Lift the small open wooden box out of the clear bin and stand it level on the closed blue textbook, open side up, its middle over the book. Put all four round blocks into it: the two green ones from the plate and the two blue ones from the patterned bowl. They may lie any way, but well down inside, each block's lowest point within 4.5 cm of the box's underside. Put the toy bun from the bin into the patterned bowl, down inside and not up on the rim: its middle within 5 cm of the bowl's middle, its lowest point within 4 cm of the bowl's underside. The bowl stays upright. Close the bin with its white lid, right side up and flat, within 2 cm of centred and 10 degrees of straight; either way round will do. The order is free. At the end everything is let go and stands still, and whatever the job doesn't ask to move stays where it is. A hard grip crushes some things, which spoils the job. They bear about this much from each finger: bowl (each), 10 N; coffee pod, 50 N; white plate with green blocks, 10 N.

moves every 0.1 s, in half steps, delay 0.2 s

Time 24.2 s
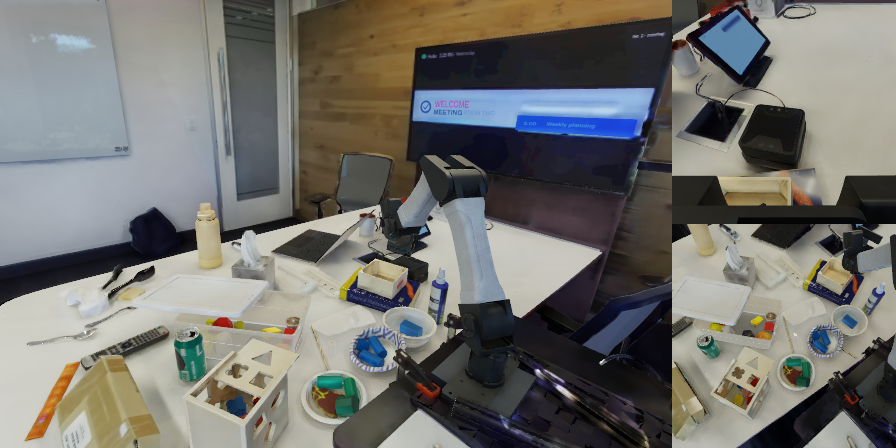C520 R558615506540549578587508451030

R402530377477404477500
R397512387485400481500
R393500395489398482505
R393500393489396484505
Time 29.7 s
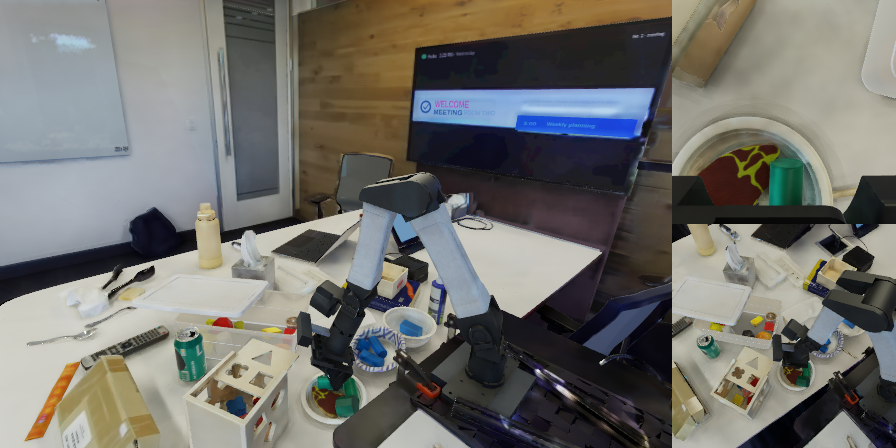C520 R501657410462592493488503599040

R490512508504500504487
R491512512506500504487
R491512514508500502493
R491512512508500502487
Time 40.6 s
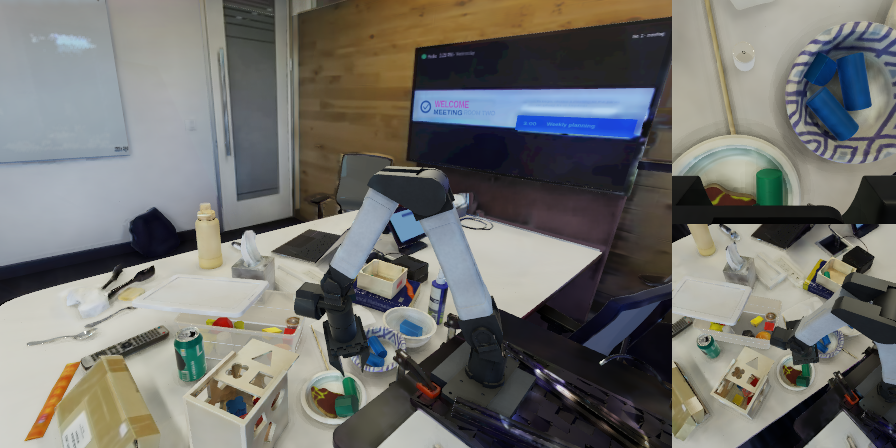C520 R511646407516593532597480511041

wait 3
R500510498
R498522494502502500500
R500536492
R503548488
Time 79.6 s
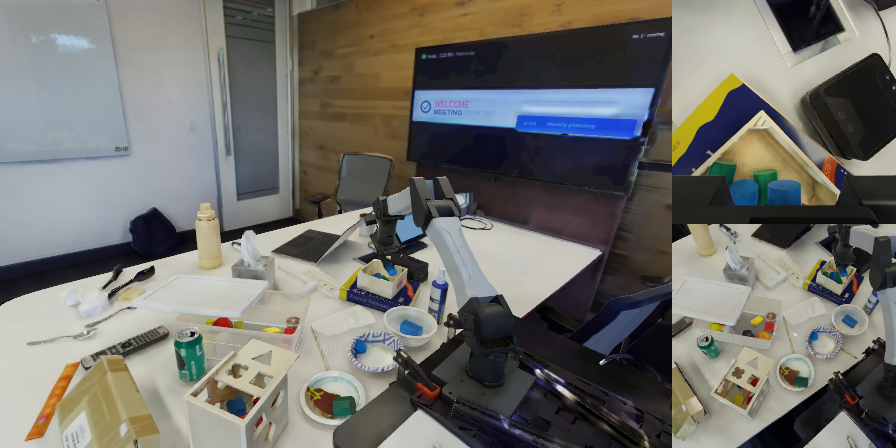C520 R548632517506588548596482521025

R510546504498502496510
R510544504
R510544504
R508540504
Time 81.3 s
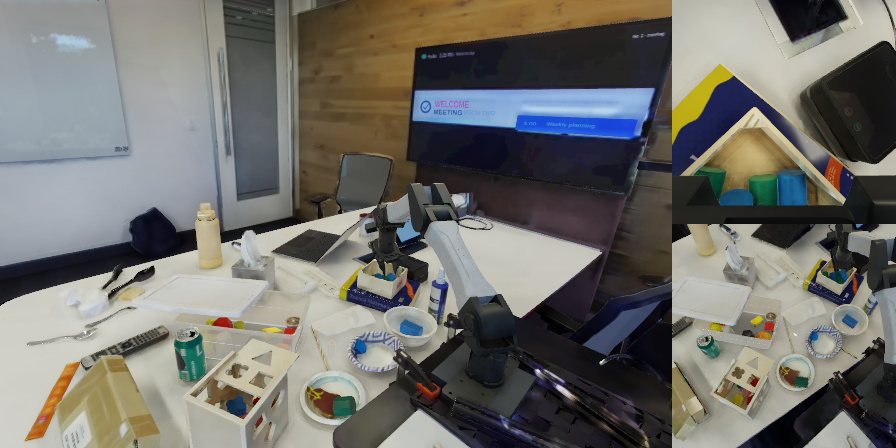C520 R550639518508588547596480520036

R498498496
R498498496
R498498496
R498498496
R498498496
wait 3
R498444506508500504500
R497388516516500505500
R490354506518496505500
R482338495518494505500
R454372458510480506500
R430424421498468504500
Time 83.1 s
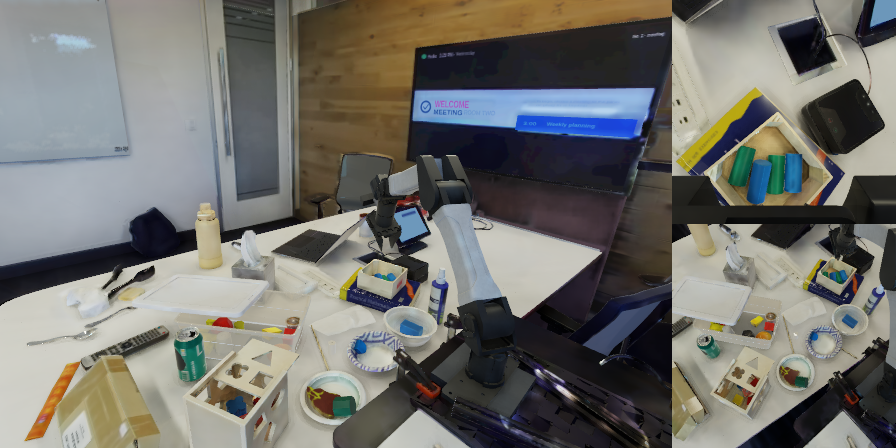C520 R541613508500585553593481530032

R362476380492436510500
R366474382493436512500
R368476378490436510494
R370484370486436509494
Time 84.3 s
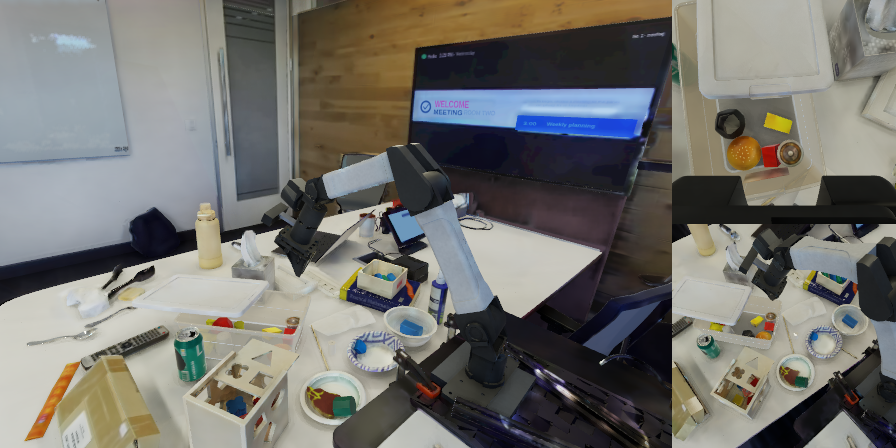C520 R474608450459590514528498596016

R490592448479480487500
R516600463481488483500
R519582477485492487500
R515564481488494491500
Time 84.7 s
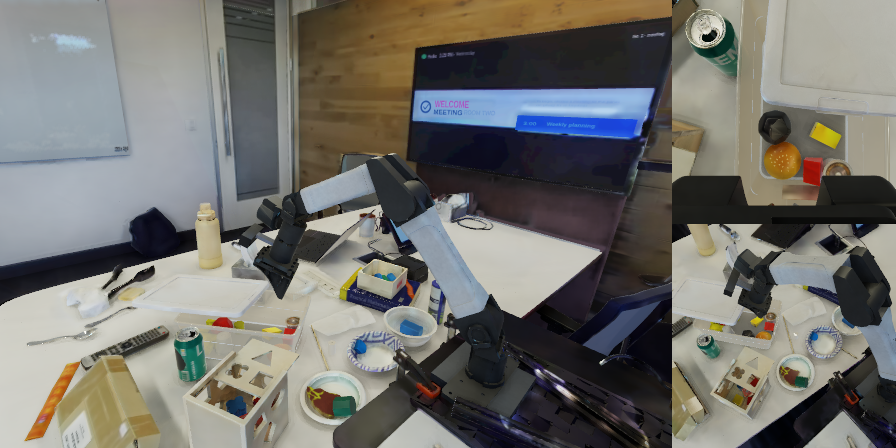C520 R466617438462592500512505599016

R511550483490496494500
R511546483490496494500
R509544484492496496500
R509542486492496496500
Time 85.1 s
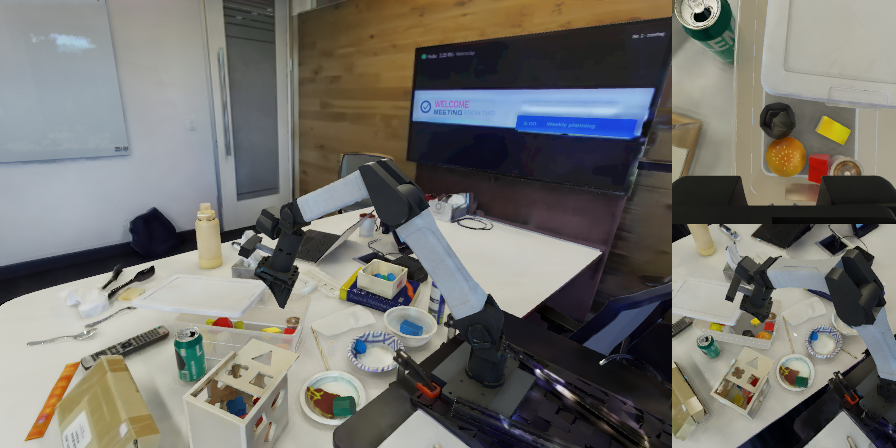C520 R467622438465594498512507599016

R509542486492496496500
R505538488492496496500
R505538488492496496500
R506534490494496498500
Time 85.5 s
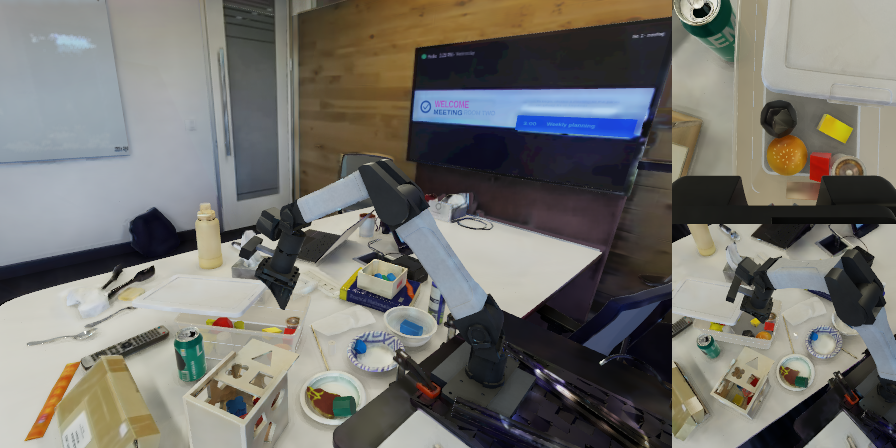C520 R467623437465594497512507599016

R504522494
R498506500
R492496506
R494494506
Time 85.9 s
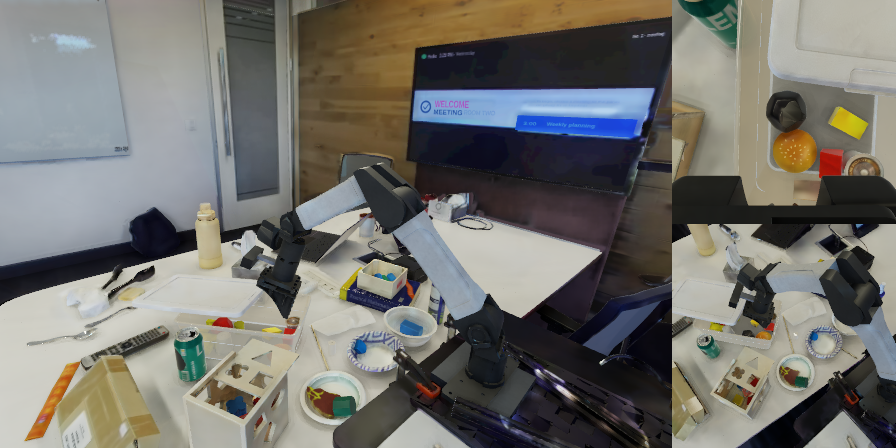C520 R469628435468594493510511599016

R496494504
R500496502
R500496502
R500496502
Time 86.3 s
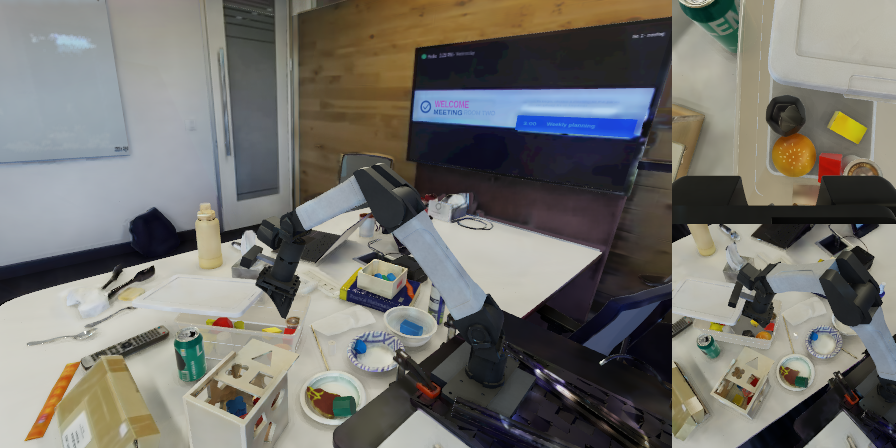C520 R468628435466594493509510599016

R500496502
R500496502
R500496502
R496516504
R492536504
R486570509500502502500
R482600509
R484610509498502502500
R484608507
R486584505
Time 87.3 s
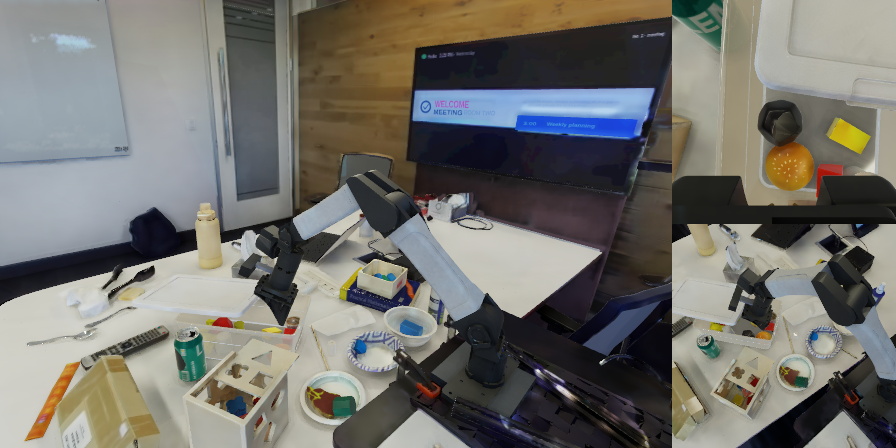C520 R466637437466594494510510599016

R488566505500502506500
R490552502500502506500
R494552500
R504550494496500500500
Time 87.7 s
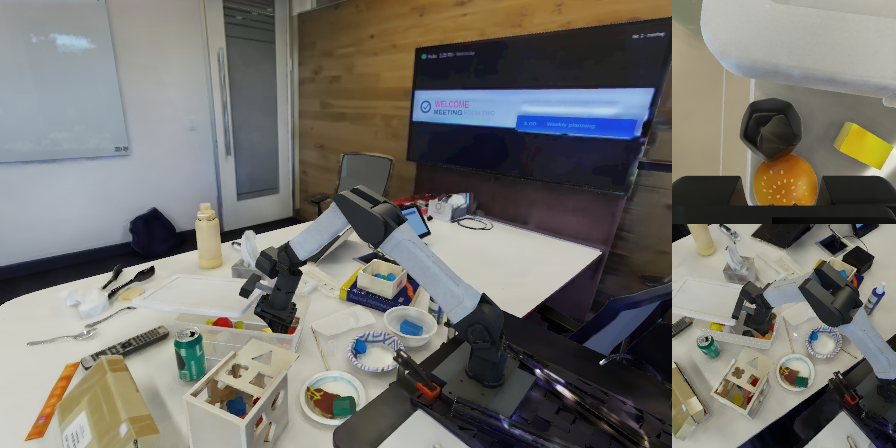C520 R465650437465594494510510599016

R511548487494500496500
R513536487494502494500
R511528487496502496500
R511528487496502496500
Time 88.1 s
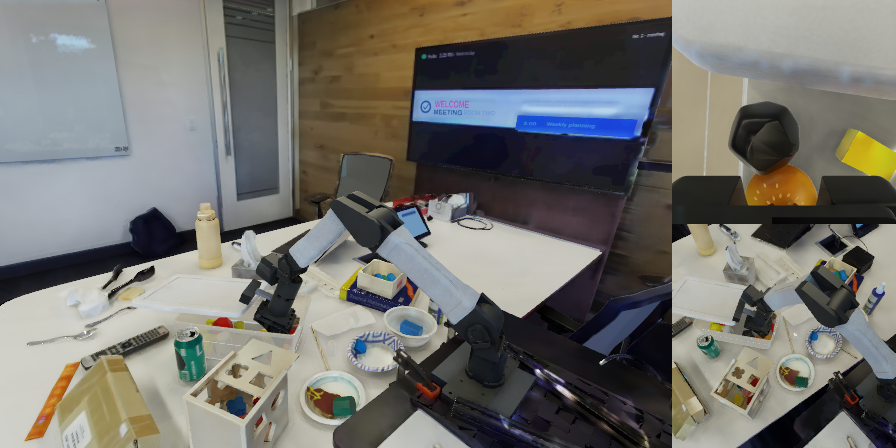C520 R464654438464593494509510599016

R511528487496500496500
R511528487496500496500
R511528487496500496500
R511528487496502496500
R511528487496500496500
R512526489496500494500
R511526487496500494500
R512526489496500494500
R511526487496500494500
R512526489496500494500
R512526489496500494500
R511526487496500494500
R512526489496500494500
R508524494498500498500
R504522500498502502500
R498522506498502506500
R495522512498502508500
R493522514500502510500
R493522516502502508500
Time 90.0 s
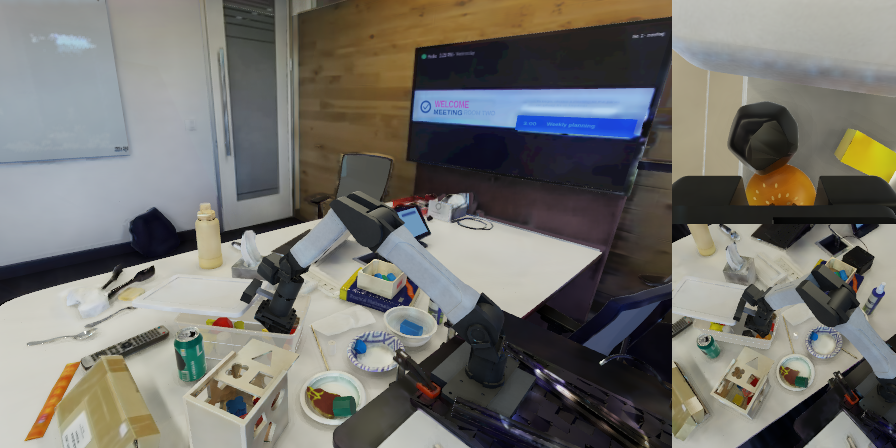C520 R464654438462592492510512599015

R497524514504502506500
R501524512
R504524510
R508524508
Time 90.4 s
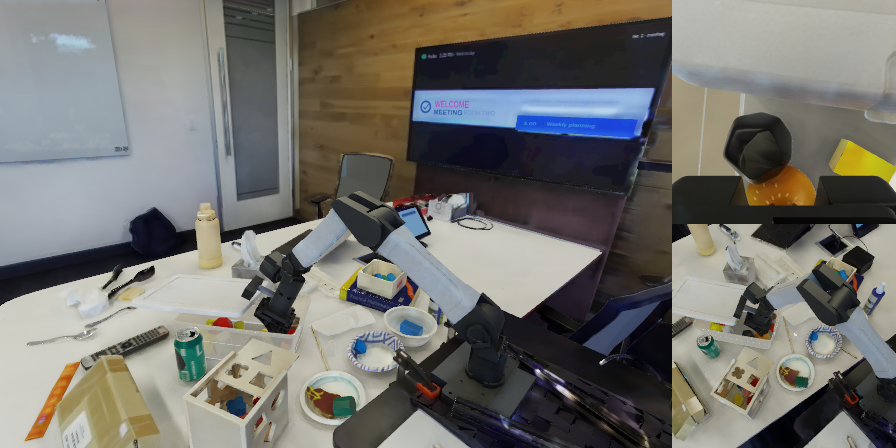C520 R462654440457590492509513599015

R493478518508502506500
R475432531515502513500
R479416523513500511511
R483398517510500510511
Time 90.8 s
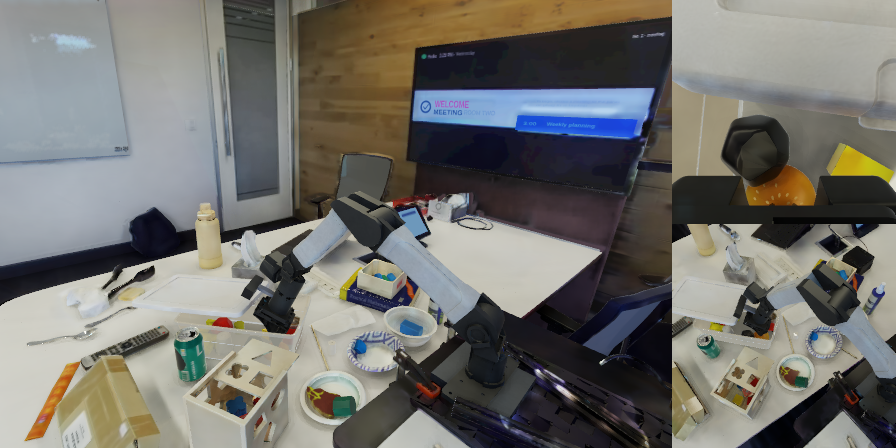C520 R461654440455589493509513599015

R483370521510502506532
R483346525510504504524
R493354526508506496537
R501368528508510492520
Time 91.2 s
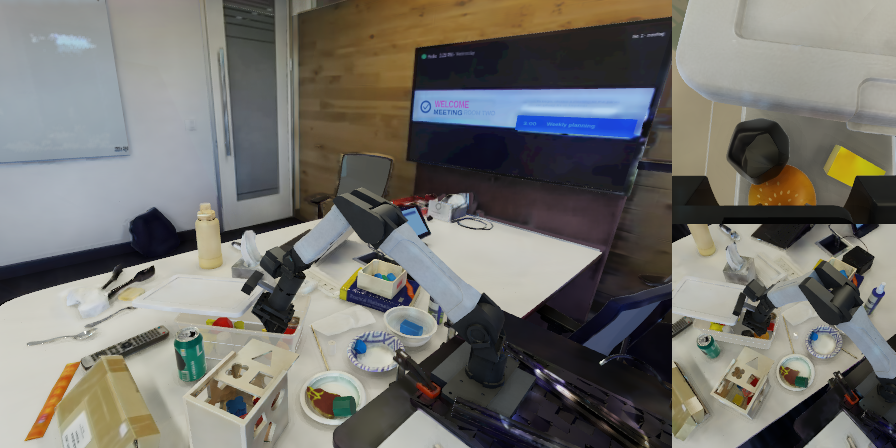C520 R461650441454589493509512599045

R524450505499510482513
R547526478493508474500
R541538476493506478500
R531538481495506482500
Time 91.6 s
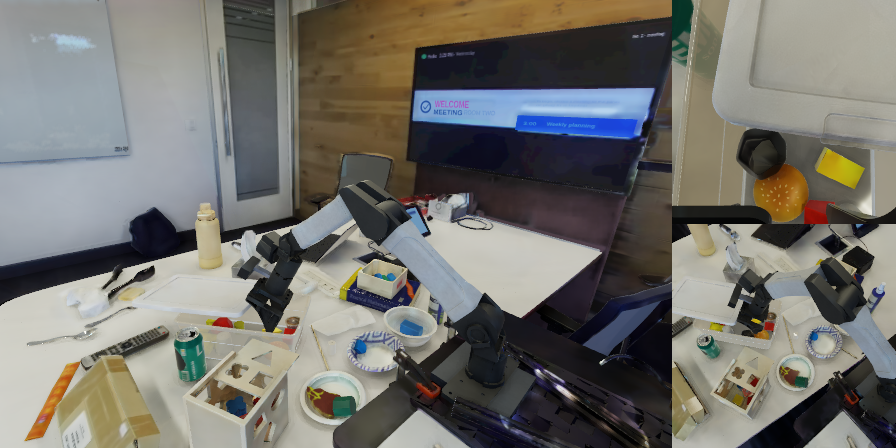C520 R460641442456589494510512599075

R519522487499506486500
R506500498504504492500
R500484504506504496500
R498484504506504496500
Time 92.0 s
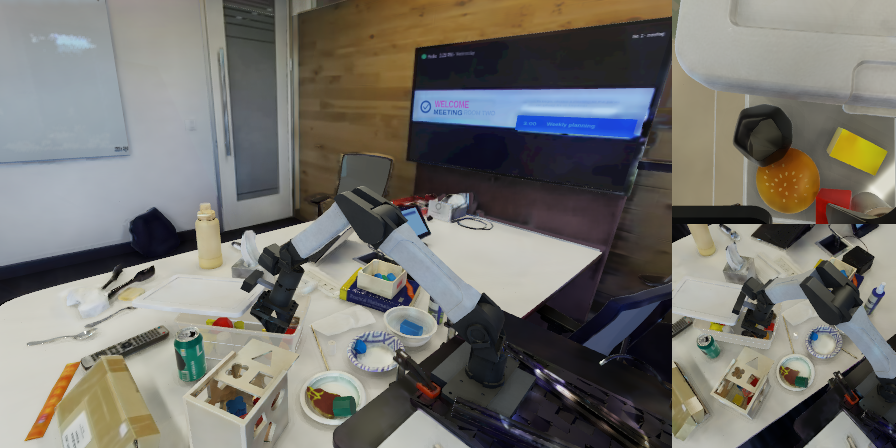C520 R464649439462592490513516598075

R498482502504504496500
R498482502504504498500
R498482502504502498500
R498482502504502498500
R498482502
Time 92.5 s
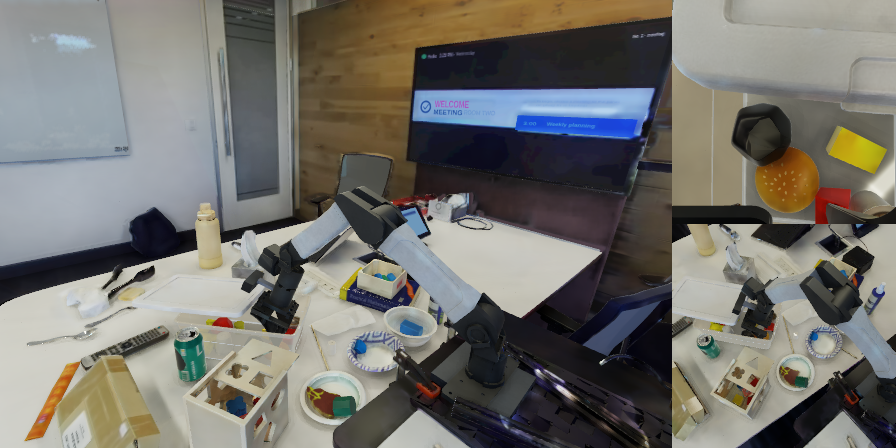C520 R464649439462592491513515598075

R496484502
R496482502
R496482502
R496482502
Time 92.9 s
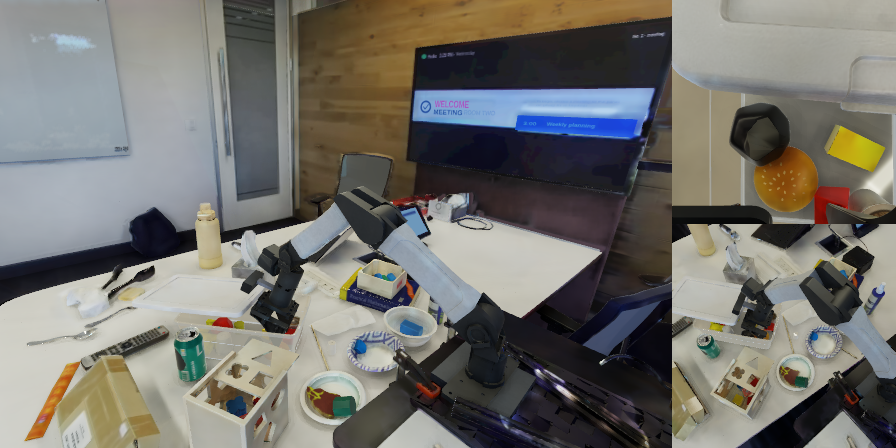C520 R465649439463593492514514598075

R494482504
R490482506
R490482506
R490484506
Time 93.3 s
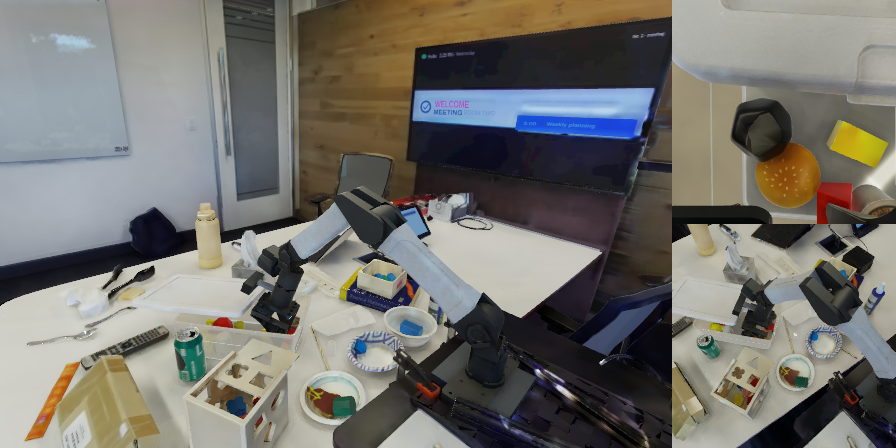C520 R466649439465593492515514598075

R492486504
R494488504
R494492502
R496496502
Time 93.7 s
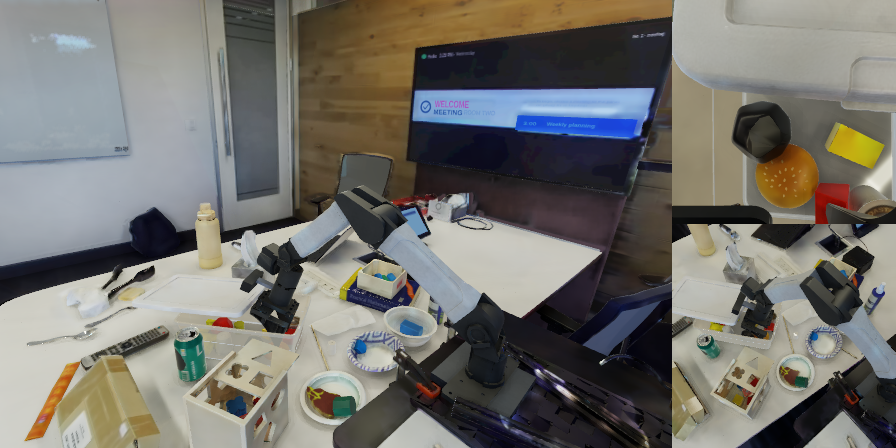C520 R465648439464593492515514598075

hold
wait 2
R482498509504498504500
R467494516506496508500
R465504514504494508500
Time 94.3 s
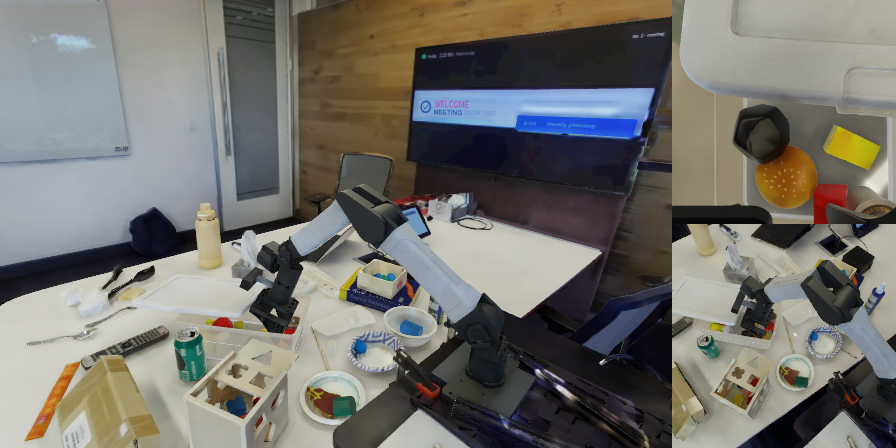C520 R464647440463593493515513598075

R476526503500492504500
R492554492498492498500
R503574486496492494500
R519598475492492490500
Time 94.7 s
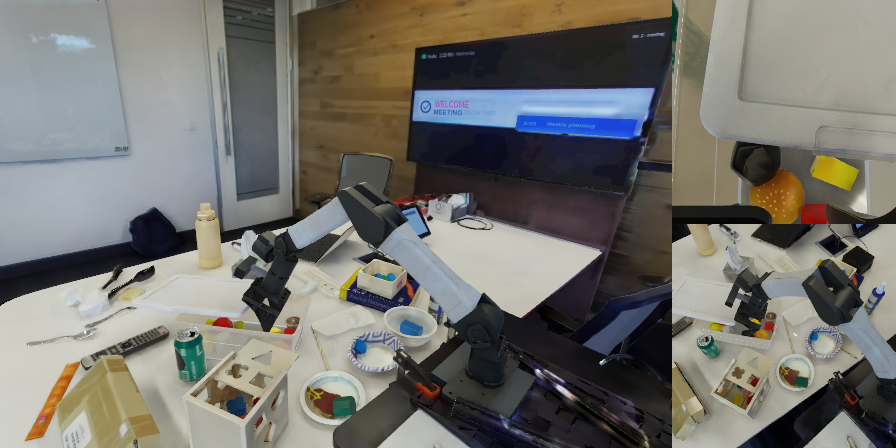C520 R457641444457590497513510599075

R531612469489494486500
R525606473492494490500
R519600475494494492500
R517594477496494494500
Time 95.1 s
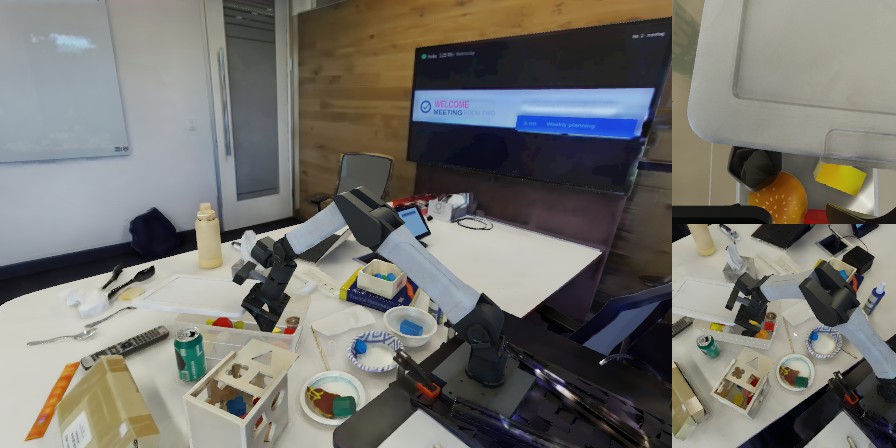C520 R458646443458591496513510599075

R515590477496494494500
R519586477496496494500
R521584479494496492500
R525578479494496492500
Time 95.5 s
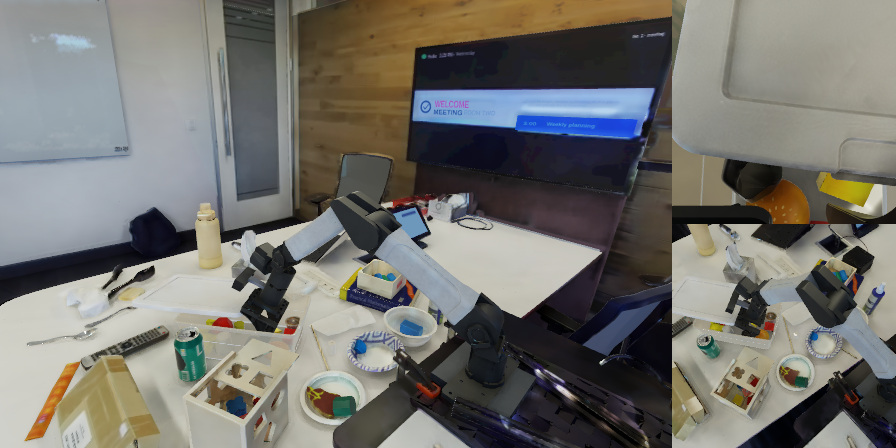C520 R456649443457590496512510599075

R527576479494496490500
R525570479494496492500
R525570479494496492500
R525570479494496492500
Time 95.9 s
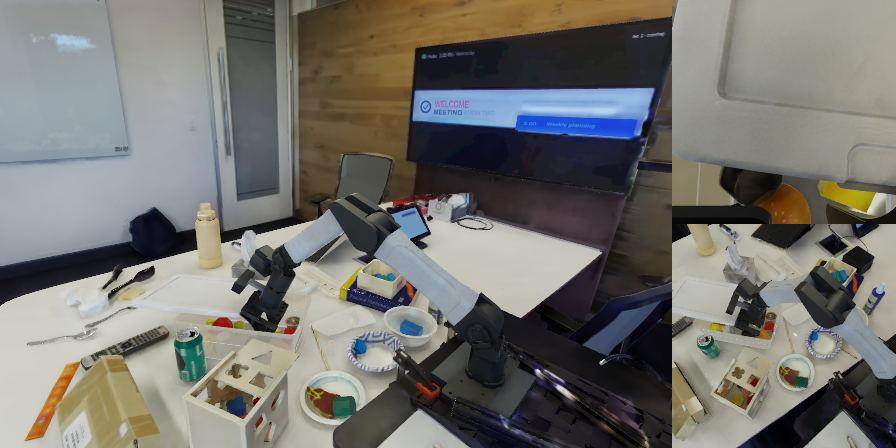C520 R456651442457590496512509599075

R527564479494496490500
R523548481494496492500
R510518490
R504508494
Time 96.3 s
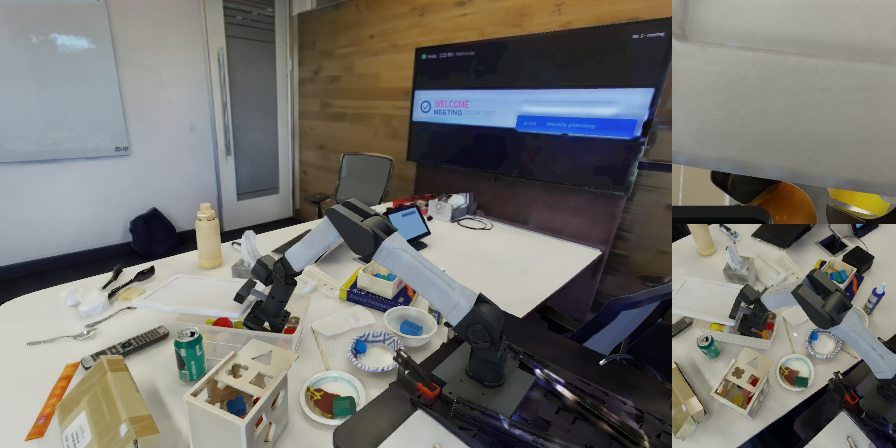C520 R458658441460591495511511599075

R504508494
R504508494
R504508494
R504508494
R504508494
R504508494
R504508494
R504508494
R504508494
R504508494498500500492
R504508494498500500492
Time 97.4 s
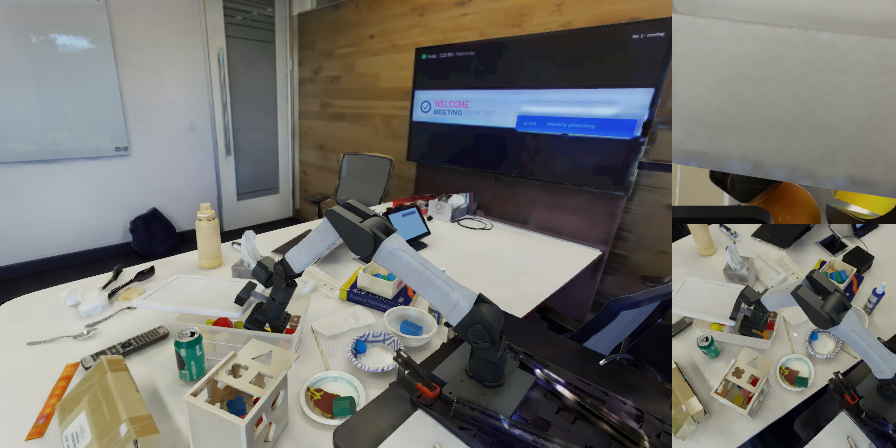C520 R459658441460591494511511599074

R504506492496500498484
R504506490496500498486
R504506492496500498488
R504506492496500498489
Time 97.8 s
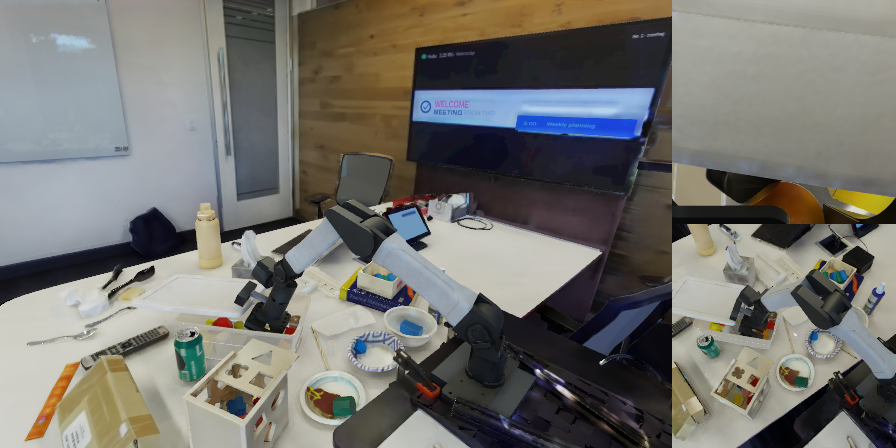C520 R459659441460591495511510599066

R504506492496500498492
R504506492496500498492
R504506492
R504506492
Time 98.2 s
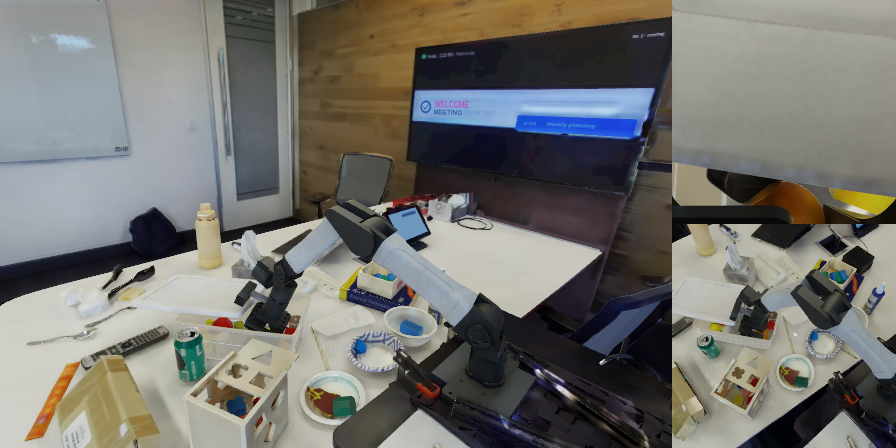C520 R459659441460591495511510599065

R504506492
R504506492
R504506492
R504506492
R504506492
R504506492
R504506492
R504506492
R504506492
R504506492
R504506492
R490460502500500506490
R475412511505500512490
R484400509502500510490
R494388506500500506490
R504376506500500502490
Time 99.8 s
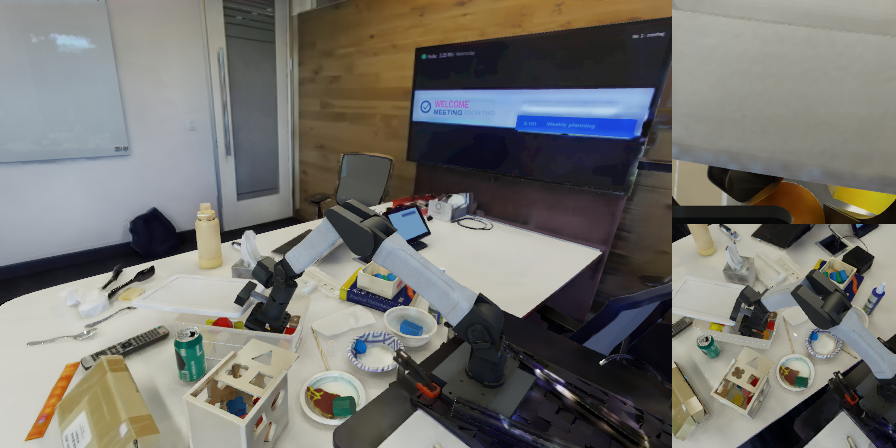C520 R459658441460591495510510599065

R512372507500500500490
R514356505500502502490
R514342503502502504490
R512328503504502508490
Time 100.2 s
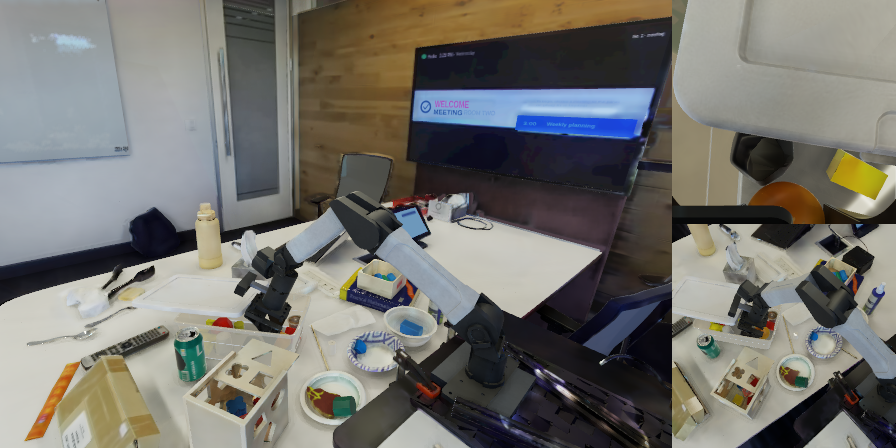C520 R460649440460591493509511599065

R510318506507502512490
R520328503507504512490
R534342500506508510490
R576384496504518508490
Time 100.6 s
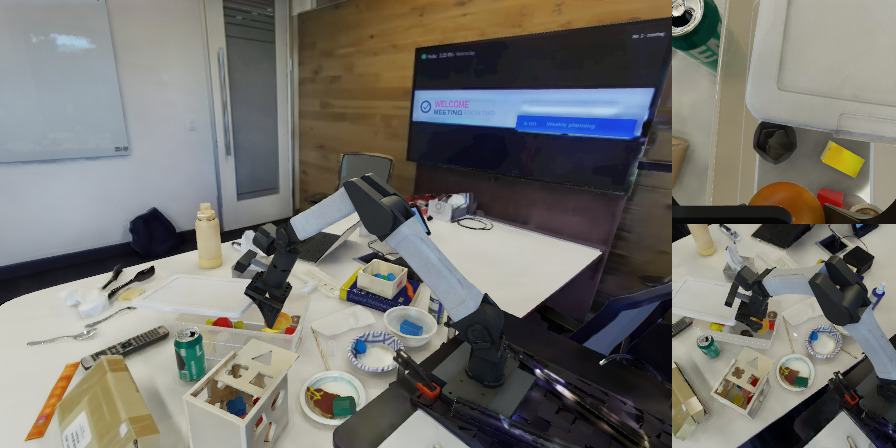C520 R460632439458590494508510599065

R612418495502530508490
R646446497502542510490
R645452511509550516490
R633448524517554523490
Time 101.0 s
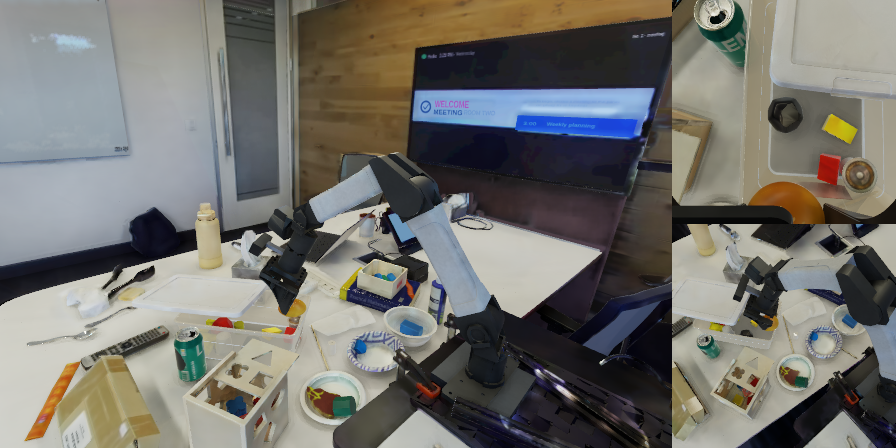C520 R474622434458591496514511598065

R622444530521556527490
R620444534523556527490
R624448534523556525490
R612474535519552517490
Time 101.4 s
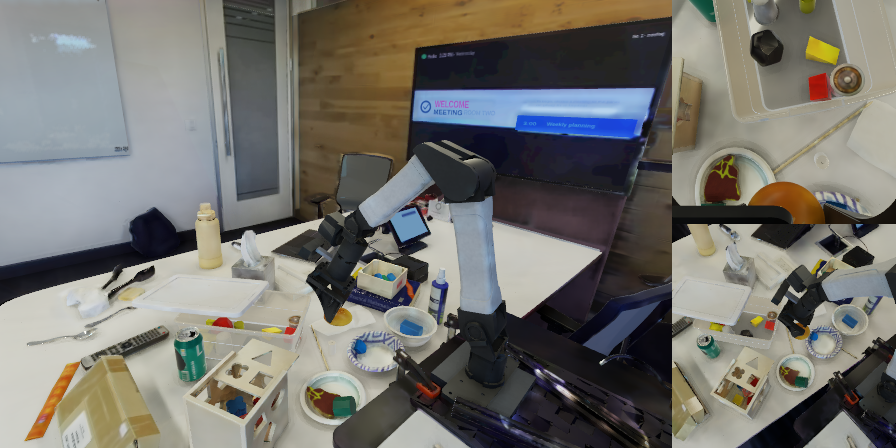C520 R502622429456590504536514592065

R602498531515546511490
R567536527504534504490
R545562520496524496490
R515554525498516496490
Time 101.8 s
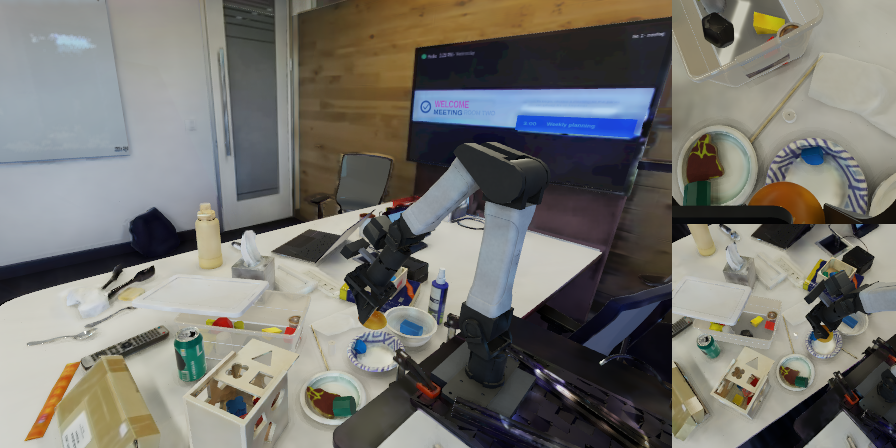C520 R523624429455588516556514582065

R501542528500512498490
R494514538508510502490
R488498547512510505490
R488490547512510505490
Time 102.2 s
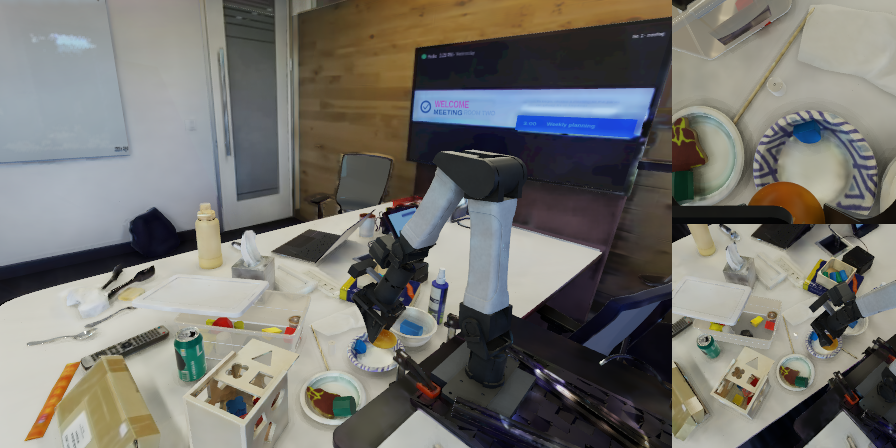C520 R528636427460591511560517578065

R488486545510510506490
R494486534508510504490
R497484528508510502490
R495482528508508502490
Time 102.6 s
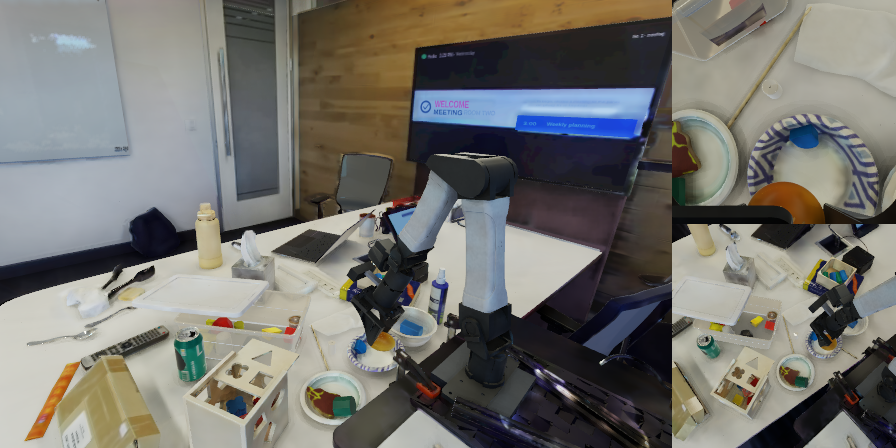C520 R527639428460591512561517578065

R495482528508508502490
R495482526508508502490
R497482526508508502490
R497482526508508502490
R497482526508508502490
R495482526508508502490
R495482524506508504490
R493482524506506504490
R493482522506504504490
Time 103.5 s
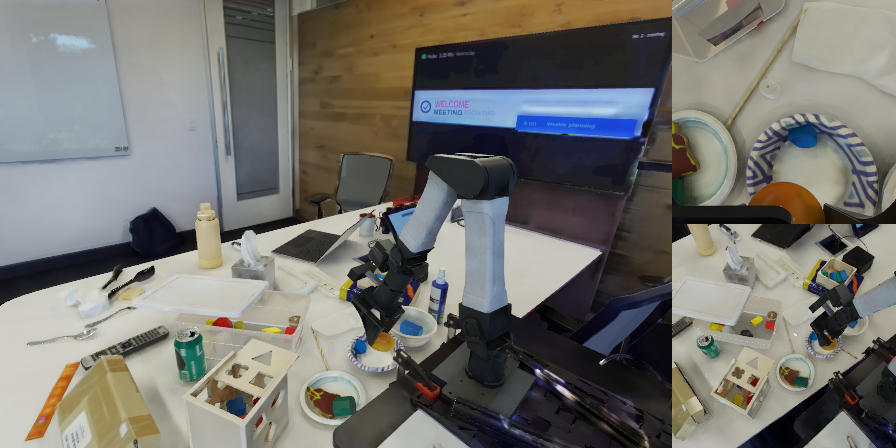C520 R528639428460591512562517577065

R493486516506500502490
R496492506
hold
R502502494
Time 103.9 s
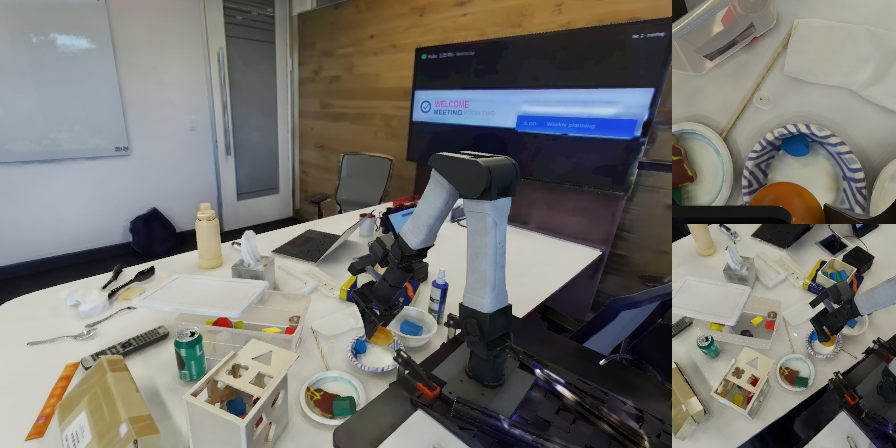C520 R527637432459590516563515576065

R502502494
R502502494
R502502496
R502502496
R502502496
R502502496
R502502496
R502502496
R504516500498502500490
R506532504
R508552510498504498490
R509568514
R509568516500504498490
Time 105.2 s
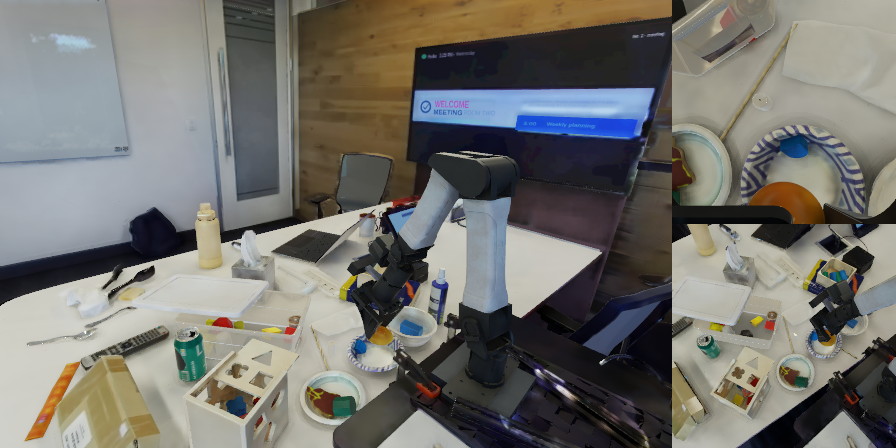C520 R527638432459590516564515576065

R503560520
R499550520506502502490
R497544518508500502490
R497536516506500502490
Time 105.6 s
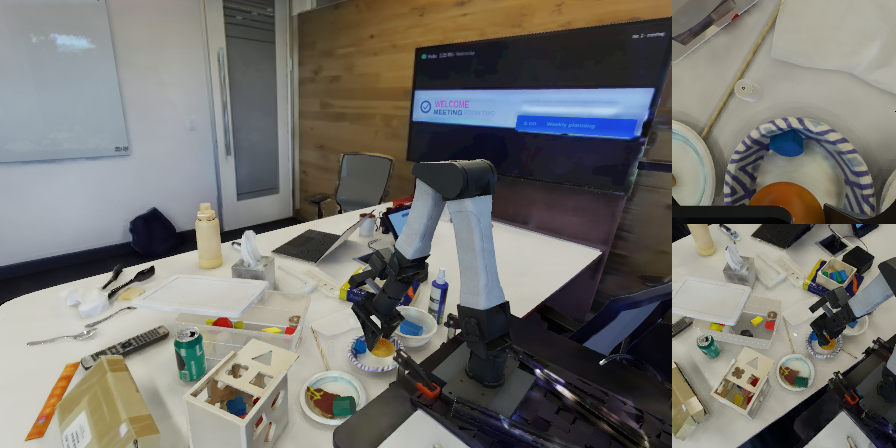C520 R528647432462591514565516574065

R497532514506500502490
R498526510
R498522510
R498518508504500502514
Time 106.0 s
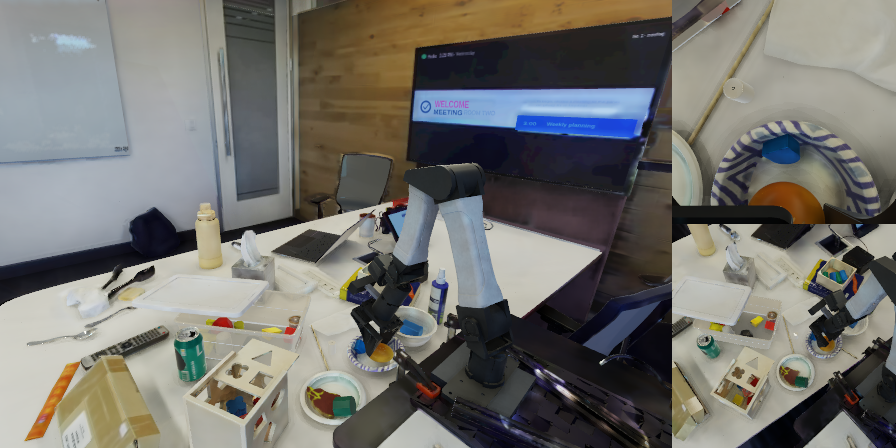C520 R528651433462591515566516574065

R500516506504500502510
R500514504502500502508
R502514502
R504516500
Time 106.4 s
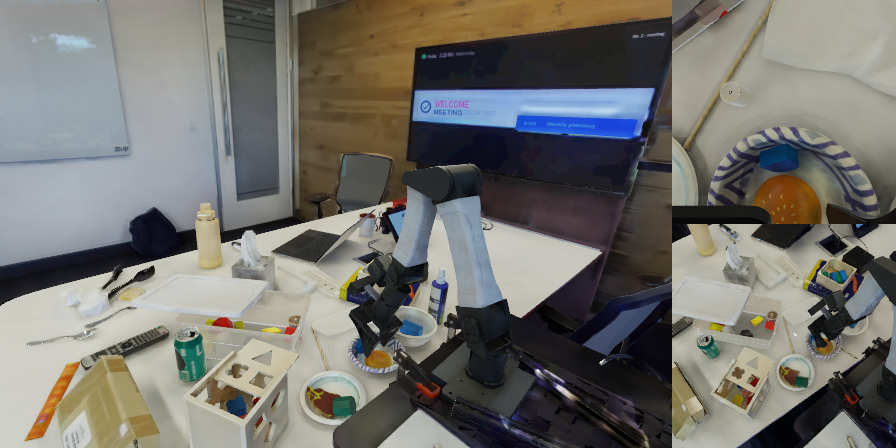C520 R528652434461591516566515574075

R504516500
R504512498
R502506500
hold
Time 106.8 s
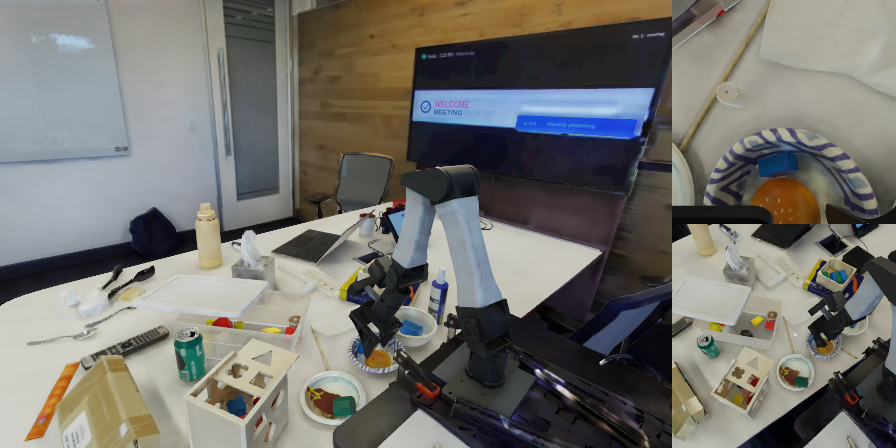C520 R528653434461591516566515574074

R502502498
R504502496
R504502494
R504502494
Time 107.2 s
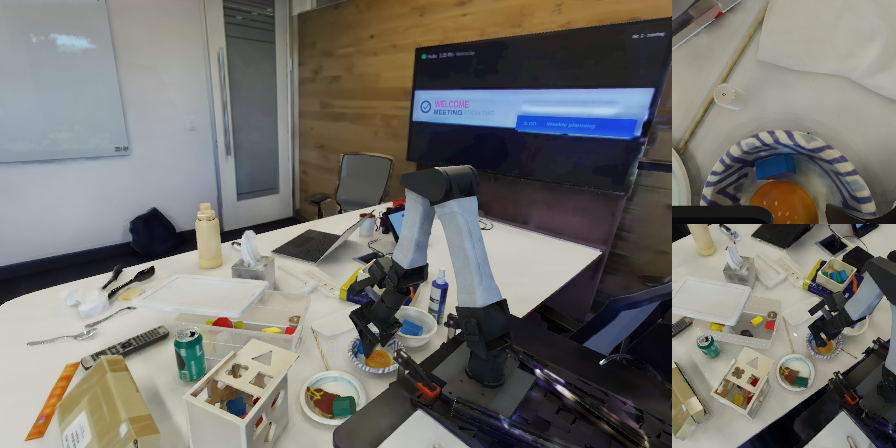C520 R528654435461590517566514574074

R504502494
R504502494
R504502494
R504502494
R502502496
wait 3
